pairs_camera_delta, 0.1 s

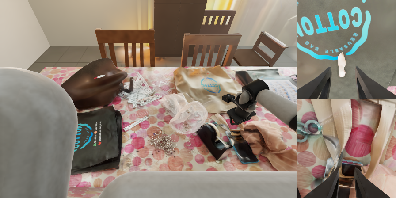R 420 114 718, 9 61 79, 93 -33 14, 21. L -401 158 643, 0 70 72, 3 72 -70, 34. Base. Camera 657, 0 -70 -71

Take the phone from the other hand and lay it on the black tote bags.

R: position x=+6 y=-2 z=-25 rotation rx=+0.8 ry=+0.5 rz=-0.1 grip=+1 | L: position x=+0 y=+0 z=+0 grip=+2 | base forward=+0 left=+0 turn_left=+0.1
